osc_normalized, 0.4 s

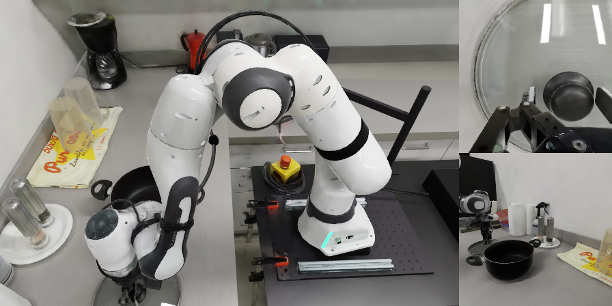R 543 152 41, -1 -1 -100, 2 100 -1, 71. Camera 299 528 929, -3 -72 -70, -100 4 0

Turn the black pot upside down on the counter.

[-0.024, -0.041, 0.376, -0.007, -0.010, 0.001, -0.99]
